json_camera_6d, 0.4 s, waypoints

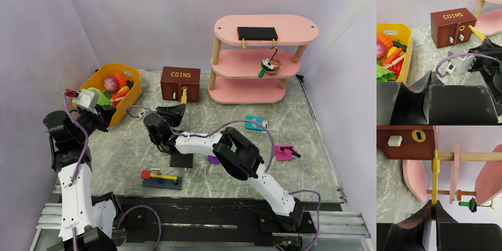R -26 -80 888, 27 -76 60, 5 -61 -79, 6. L -261 -56 734, 42 -71 57, 91 35 -23, 0. Camera 846, 1 -55 -83
{"right": {"position": [-0.026, -0.080, 0.888], "rotation": [-0.963, -0.241, 0.122, 0.051, -0.606, -0.794], "gripper": 0.006}, "left": {"position": [-0.261, -0.056, 0.734], "rotation": [0.034, -0.618, -0.785, 0.908, 0.347, -0.234], "gripper": 0.000}}

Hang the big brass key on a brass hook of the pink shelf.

{"right": {"position": [-0.004, -0.080, 0.850], "rotation": [-0.965, -0.254, -0.065, 0.245, -0.786, -0.567], "gripper": 0.000}, "left": {"position": [-0.257, -0.056, 0.734], "rotation": [0.042, -0.609, -0.792, 0.905, 0.359, -0.228], "gripper": 0.000}}
